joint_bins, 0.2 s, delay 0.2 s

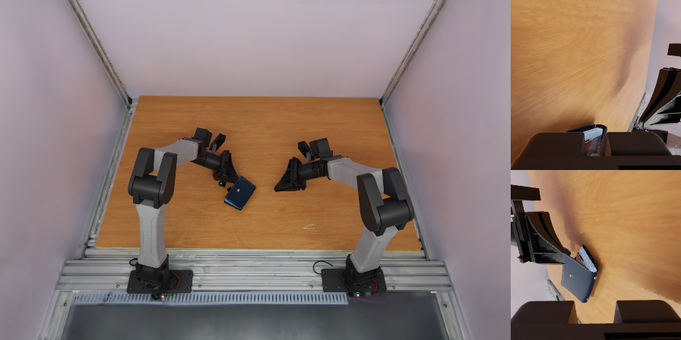R joints 15 105 58 -16 -52 35, 292 -75 69, 7 83 -55, -8 -55 -83, 7. L joints -14 126 82 -34 59 -14, 334 67 39, -11 -86 -50, -6 -50 86, 0. Camera -141 14 947, 50 -1 -86, -1 -100 1

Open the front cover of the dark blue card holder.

128 128 128 128 128 128 24 120 135 124 151 125 113 0
